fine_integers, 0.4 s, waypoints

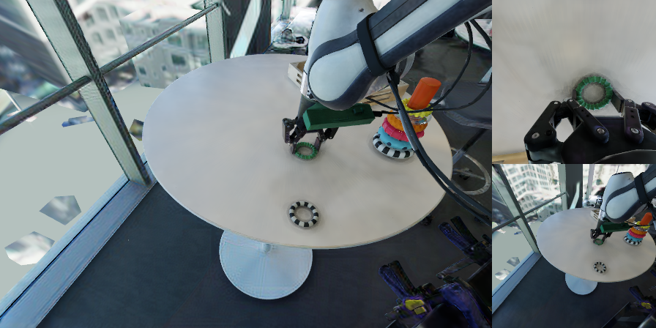R 609 128 8, 0 0 -100, 34 94 0, 63. Camera 276 493 443, 60 -33 -73, -48 -88 1
60945,12828,805,5424,30931,0,6292

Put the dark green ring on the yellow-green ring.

60206,12474,3187,5433,30980,82,2262
